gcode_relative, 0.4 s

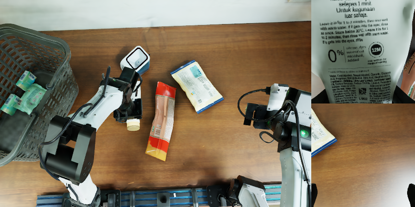R 245 -325 214, 54 -13 -83, -16 -99 4, 97. L 298 103 60, -5 -17 -98, 1 -99 17, 49. Camera 15 30 919, 36 -2 -93, -5 -100 0

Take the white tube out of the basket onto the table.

T2 G91 G1 X-0.4 Y0.0 Z-11.6 A0.2 B-0.2 C-0.3 S6.8
